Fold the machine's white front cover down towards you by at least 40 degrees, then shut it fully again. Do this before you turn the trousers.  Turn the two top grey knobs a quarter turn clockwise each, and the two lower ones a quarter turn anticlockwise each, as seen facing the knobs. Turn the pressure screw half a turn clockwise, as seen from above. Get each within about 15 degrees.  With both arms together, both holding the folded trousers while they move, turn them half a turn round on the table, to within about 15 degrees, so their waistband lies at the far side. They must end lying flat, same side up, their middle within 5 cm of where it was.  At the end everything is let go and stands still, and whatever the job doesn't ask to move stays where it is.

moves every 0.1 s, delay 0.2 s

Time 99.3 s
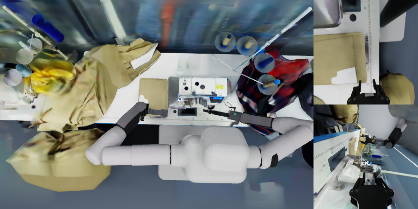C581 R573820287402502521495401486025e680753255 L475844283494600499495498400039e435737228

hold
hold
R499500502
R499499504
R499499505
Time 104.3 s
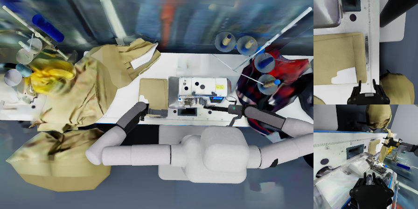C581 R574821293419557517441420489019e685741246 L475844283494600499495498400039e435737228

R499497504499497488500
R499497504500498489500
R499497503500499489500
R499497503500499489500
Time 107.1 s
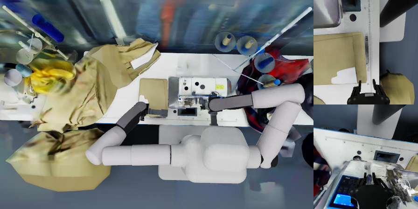C581 R576821292506599512401507489018e642716289 L475844283494600499495498400039e435737228

hold
hold
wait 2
R500500501500500500514
R500500501500500500506
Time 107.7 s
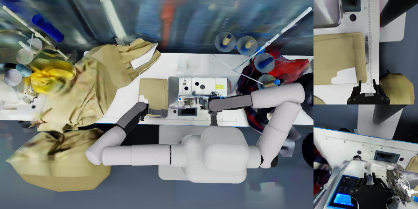C581 R576821292506599512401507489018e641715289 L475844283494600499495498400039e435737228

hold
hold
hold
hold
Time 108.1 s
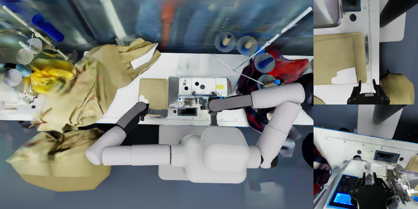C581 R576821293505599512401507489024e641715289 L475844283494600499495498400039e435737228

hold
R501501497
R501500494
R500500489e491488499
R499499486e488485499
R501499492
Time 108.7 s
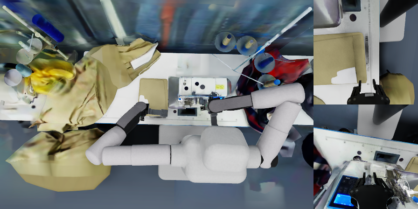C581 R575821290505599511401506490024e640714289 L475844283494600499495498400039e435737228

R497495496500502497500
R493491498499504494500
R489488500500504494500e470482500
R489488502500503495500e469478497
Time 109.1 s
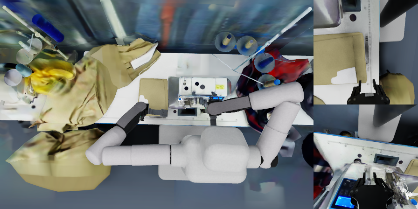C581 R575819287510599510401511492024e635709289 L475844283494600499495498400039e435737228

R491487506501503494500
R491488506500504493500
R492491504500503496500
R492491504500502496500e478485494
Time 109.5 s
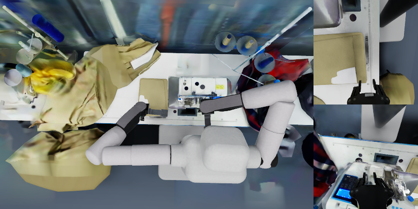C581 R571814288519598508402520498024e625704289 L475844283494600499495498400039e435737228

R492489503499503495500e474482492
R490488507501503494500
R494491505501503495500
R493491503500503496500
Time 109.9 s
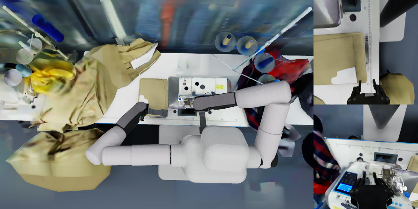C581 R568811289526596505403526502024e616700287 L475844283494600499495498400039e435737228

R492490503499504495500e478491493
R493493502500502497500e482491493
R498497504
hold
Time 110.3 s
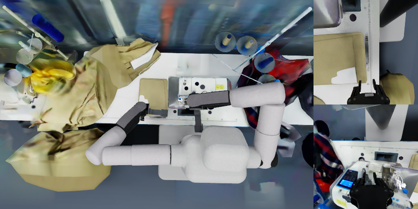C581 R565807289531595503405531505024e611699286 L475844283494600499495498400039e435737228

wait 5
R500500502
R501501504
R500501505
R500500503e496495496
R500500503e495494496
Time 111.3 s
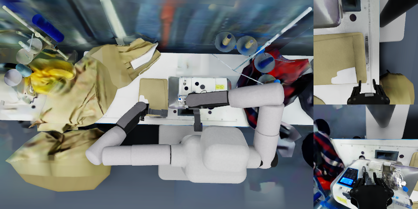C581 R566807291532595504405532505024e609697285 L475844283494600499495498400039e435737228

R501499505
R500500504
R500500503
R500500503
